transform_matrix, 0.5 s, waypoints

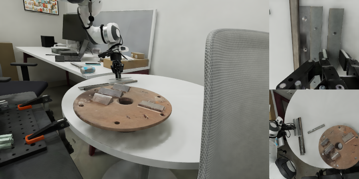R 646 345 21, 1 -29 -96, -7 95 -29, 22. Camera 150 -499 298, 57 75 -34, 81 -58 9
matrix: -0.997 -0.072 0.011 0.646 -0.072 0.955 -0.289 0.345 0.010 -0.289 -0.957 0.021; gripper: 0.022

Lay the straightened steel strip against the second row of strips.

matrix: -0.997 -0.070 0.016 0.649 -0.072 0.959 -0.274 0.347 0.004 -0.274 -0.962 0.016; gripper: 0.037
